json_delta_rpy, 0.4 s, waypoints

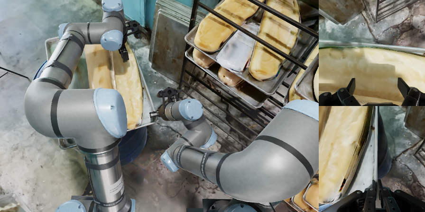R 444 10 40, 29 41 -86, 34 -89 -31, 8. L 721 185 117, 3 3 -100, -91 -42 -4, 88. Camera 42 -4 1005, 42 0 -91, 2 -100 1

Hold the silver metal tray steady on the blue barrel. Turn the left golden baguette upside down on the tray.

{"right": {"position": {"x": 0.0, "y": 0.0, "z": 0.2}, "grip": 0.00}, "left": {"position": {"x": -22.1, "y": 43.6, "z": -19.1}, "rotation": {"roll": -2.0, "pitch": 2.1, "yaw": -7.8}}}
